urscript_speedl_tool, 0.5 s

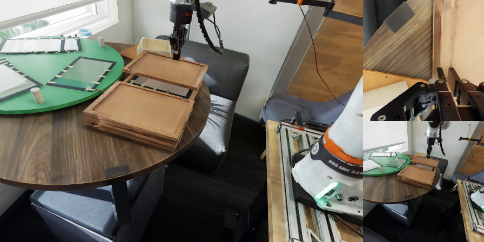R 18 303 720, 0 100 -5, -30 -5 -95, 12. Camera 391, 8 65 76, 99 -12 0

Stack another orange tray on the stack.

speedl(in_tool([0.001, 0.000, 0.060, -0.01, 0.01, -0.01]), a=5)
rq_move(254)
